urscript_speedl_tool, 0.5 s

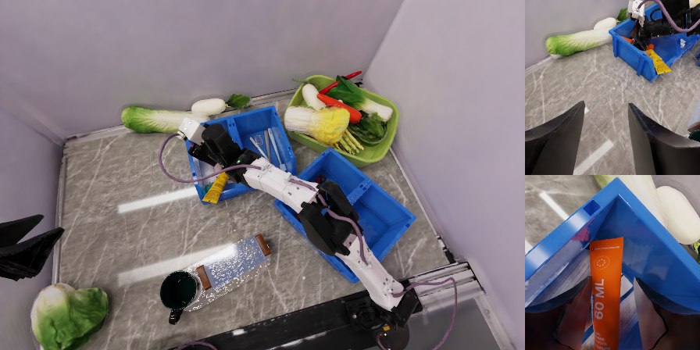R -176 687 412, -63 46 63, 52 -35 78, 51. L -407 451 96, 42 17 89, 91 0 -42, 50. Camera 758, 0 91 40, 100 0 0

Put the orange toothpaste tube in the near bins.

speedl(in_tool([-0.001, 0.000, -0.001, -0.01, 0.01, 0.00]), a=5) # right
rq_move(105) # right
speedl(in_tool([0.000, 0.000, 0.000, 0.00, 0.00, 0.00]), a=5) # left
rq_move(107) # left
